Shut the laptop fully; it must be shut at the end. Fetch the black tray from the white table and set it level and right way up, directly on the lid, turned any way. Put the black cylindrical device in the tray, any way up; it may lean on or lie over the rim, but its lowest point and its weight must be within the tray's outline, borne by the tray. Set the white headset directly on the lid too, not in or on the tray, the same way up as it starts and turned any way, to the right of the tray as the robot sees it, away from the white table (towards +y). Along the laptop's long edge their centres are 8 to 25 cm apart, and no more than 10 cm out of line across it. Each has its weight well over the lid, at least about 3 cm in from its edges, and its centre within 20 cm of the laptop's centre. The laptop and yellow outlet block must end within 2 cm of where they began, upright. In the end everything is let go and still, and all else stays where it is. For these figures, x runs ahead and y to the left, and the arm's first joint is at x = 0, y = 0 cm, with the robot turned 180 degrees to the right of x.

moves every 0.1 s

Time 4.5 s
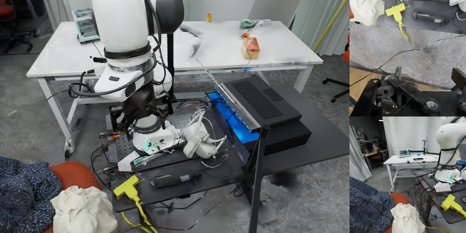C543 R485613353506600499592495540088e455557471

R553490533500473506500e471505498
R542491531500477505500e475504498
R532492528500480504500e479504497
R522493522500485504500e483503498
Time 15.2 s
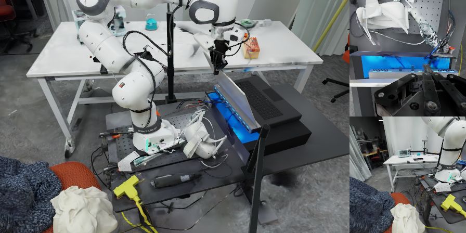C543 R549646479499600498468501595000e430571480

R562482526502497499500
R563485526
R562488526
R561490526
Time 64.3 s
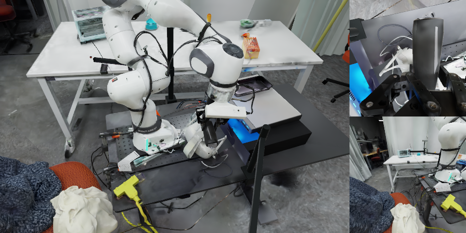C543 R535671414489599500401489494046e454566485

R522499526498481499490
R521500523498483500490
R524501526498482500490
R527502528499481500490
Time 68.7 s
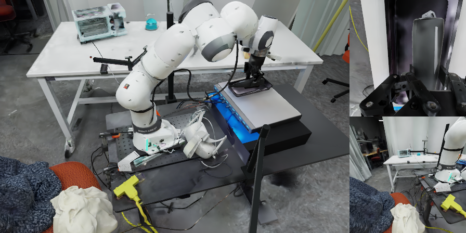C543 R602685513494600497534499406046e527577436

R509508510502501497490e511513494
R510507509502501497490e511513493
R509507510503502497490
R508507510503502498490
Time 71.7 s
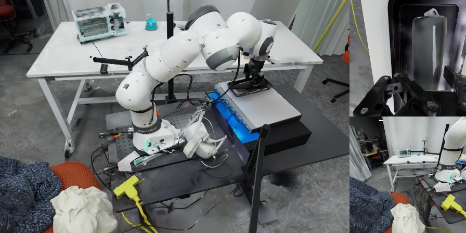C543 R604691517496600500533502406066e532583434

R500493496
R500493496
R500494496
R499495496
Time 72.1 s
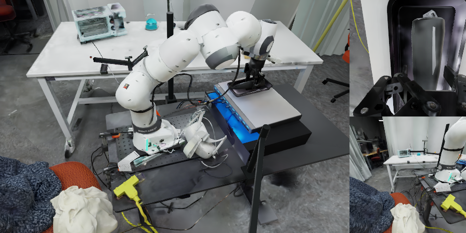C543 R605690516497600500533501405066e531582434

R498497497
R497499498
R498486499
R498472500
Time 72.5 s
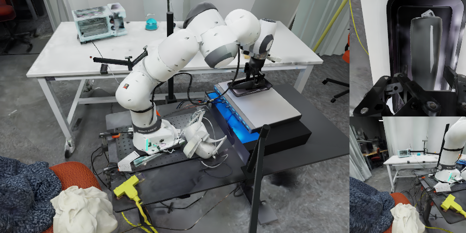C543 R605688516498600499533500406066e530581434

R495462494499503502500
R491456487497505502500
R484464477496509503500
R477473469495512503500
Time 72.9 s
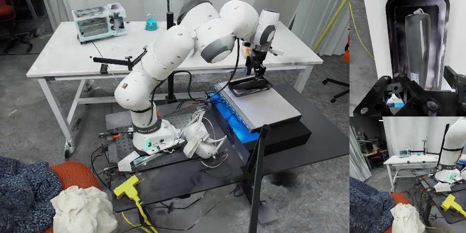C543 R603677513496600498527499404066e525575433

R471484463494515504500
R468491460493517504500
R467493459493517504500
R466492460493518504500
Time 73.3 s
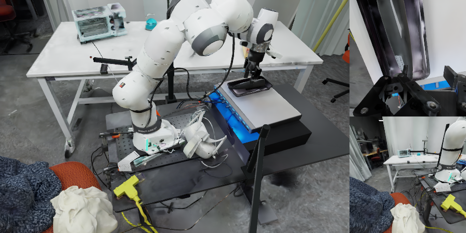C543 R594674502492599493512494401066e516568430

R467491460493518504500
R467490461493518503500
R468489461493517503500
R468488462492517503500
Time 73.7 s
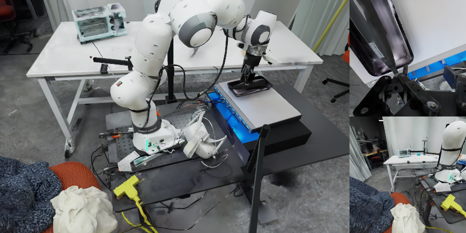C543 R585673490486598489494488401066e507562430

R469488462492517503500
R470488462492517502500
R470487463492517502495
R471487462492517502495
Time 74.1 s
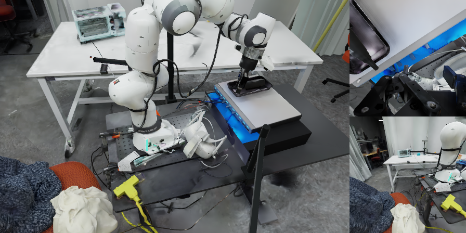C543 R575672479479597487477482405063e495556435

R472487462492517502500
R473488461491515501500
R474489459490514501500e444500583
R475489460489513500500
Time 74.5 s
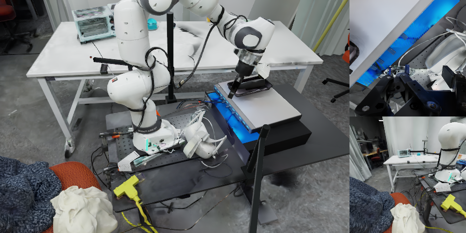C543 R565671467471595485459474412061e481553452

R475489462490513500500
R475490465492513501500
R474492468494513501500
R474495470495513502500
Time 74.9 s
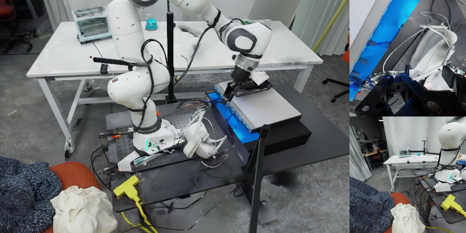C543 R557671454467592481446465424061e473555464

R473497472496513502500
R473499473496514503500
R473500475496515503500e490502506
R473501475496515503500
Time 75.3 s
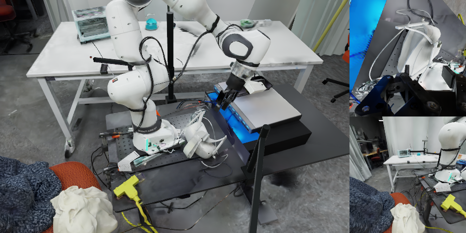C543 R548673442461590481436459436061e469556469

R482500486498510502500
R484503489498508502495
R487504492498507501495
R488506491499506501500
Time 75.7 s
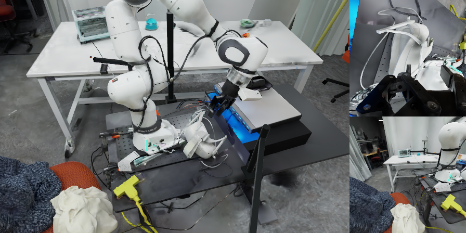C543 R541675436457588482430455445056e468556470

R494504495500504500500
R497506498
R500507501501501499500
R501508503
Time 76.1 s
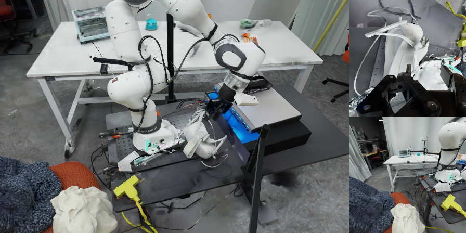C543 R537677433455588482428453449056e468556470

R502508504
R504507504
R504507505
R504507505
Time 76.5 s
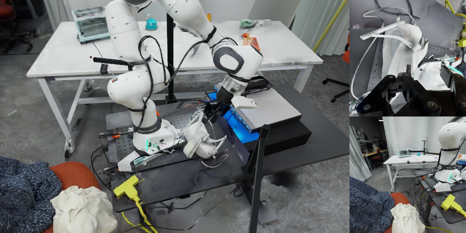C543 R536680431455588482428453449056e468556470

R505507506
R506505507e506497491
R508503508
R509501509
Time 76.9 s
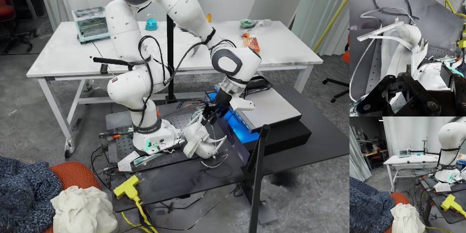C543 R535681431456588482428453450056e468556470

R509500510
R510500510503499500500
R510500510503499500500
R509500510
R508500509
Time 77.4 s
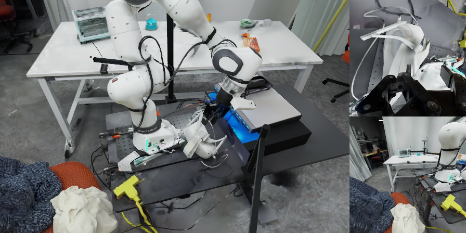C543 R536681432456588483427454449056e469556469

R505500506
R502500504
hold
hold
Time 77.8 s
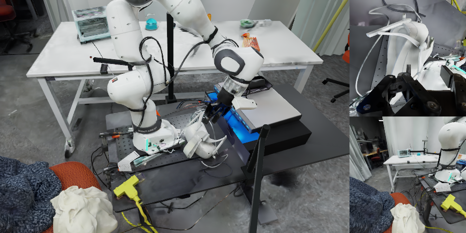C543 R537682434456589485428455448056e470555467

R498499498
R499498497
R499498498
R499499498
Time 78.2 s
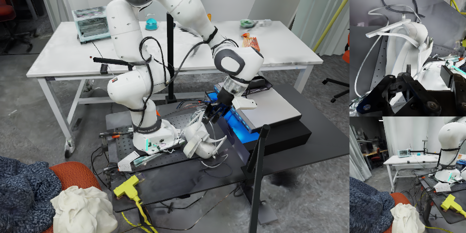C543 R537681433456588484428454448056e470555467

R499499499
R499499499
R499499499
R499499499
R493512498499501500500
R487525497499503500500
R483533496
R483537494
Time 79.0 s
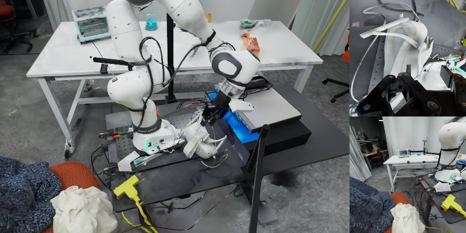C543 R534686433455588483427453450056e471555467

R487532494
R491526495
R494521497
R496519498
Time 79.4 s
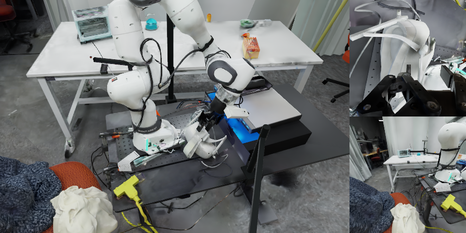C543 R531692432455588483427453450056e473555465

R497515498502501499487
R499511499502501499487
R500508499502501499491
R501507499
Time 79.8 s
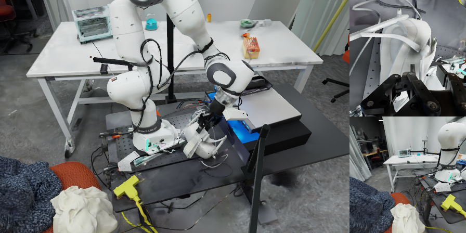C543 R530694432455588483427453450043e475554463

R501506499
R501506499
R500506499
R500504499
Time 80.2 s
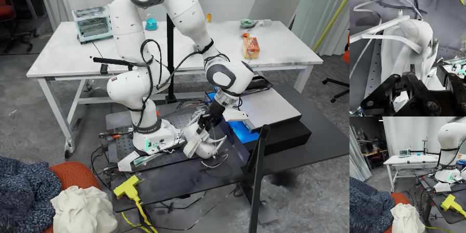C543 R530695431455588484426454450043e475554462

R500502500
hold
R500500500500500500487
R500499500499499500487
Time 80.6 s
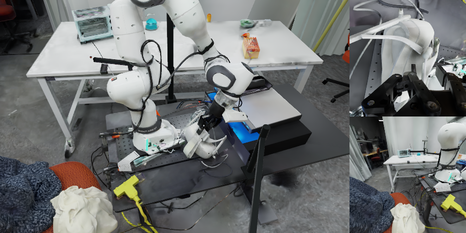C543 R530696431455588485426454450036e476554461

R500499500499499500490
hold
hold
hold
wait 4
